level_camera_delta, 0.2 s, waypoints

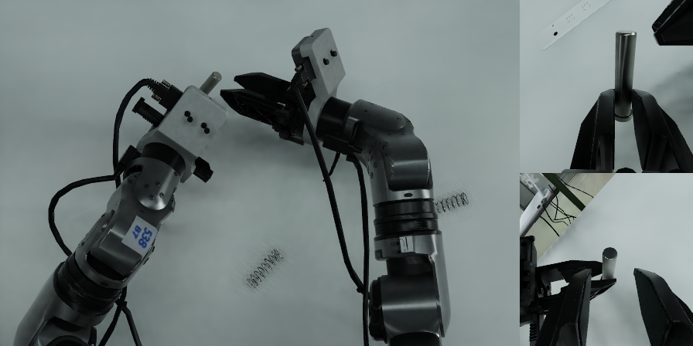R -25 847 268, -90 21 39, 43 62 65, 31. L -71 875 263, 28 55 79, 80 32 -51, 11. Camera 969, 0 98 20, 100 0 0

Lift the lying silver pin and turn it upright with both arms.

R500500499501500499499 L498499501500499500489
